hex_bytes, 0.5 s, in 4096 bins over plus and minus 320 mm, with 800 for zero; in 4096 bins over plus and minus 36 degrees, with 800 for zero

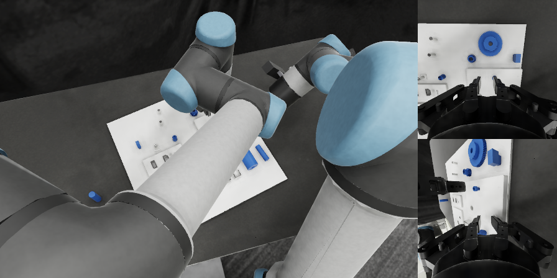R 115 729 397, -66 67 -34, 59 74 31, 26. L 15 699 427, 0 100 1, 89 0 46, 27. Camera 774, 0 90 43, 100 0 0

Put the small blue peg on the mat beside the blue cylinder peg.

800800800800800800B0F7FA82E808800800800AEB
